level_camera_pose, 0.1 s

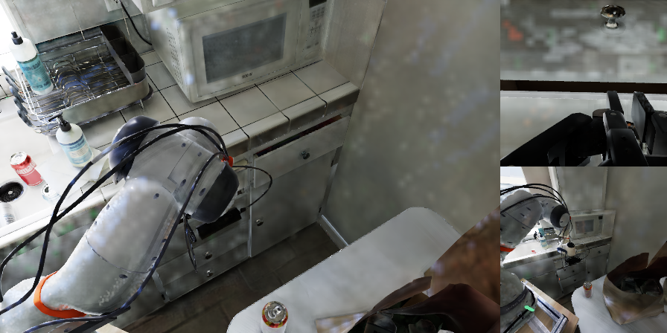R -168 1085 689, -20 92 34, -86 0 -51, 16. Camera 880, 0 78 63, 100 0 0
R458771422480592534414500449016

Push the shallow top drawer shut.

R462770424478591536414500448015
